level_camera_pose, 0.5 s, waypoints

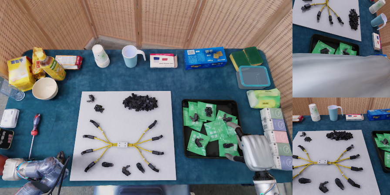R 293 638 89, -58 71 40, -1 -50 87, 100, tips -29 63 140, -36 153 138, -48 81 99, -53 75 77, -67 75 62. L -523 830 26, -1 94 35, -100 0 -4, 5, tips -3 94 111, 16 105 141, 21 86 90, 34 80 75, 51 84 68. Camera 840, 0 93 37, 100 0 0
R573659272442571540499450587100t500500500i500500500m500500500r500500500l500500500 L369708256499594535400500496005t500500500i500500500m500500500r500500500l500500500

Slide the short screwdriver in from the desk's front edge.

L369699256499594535400500496018t500499502i500503502
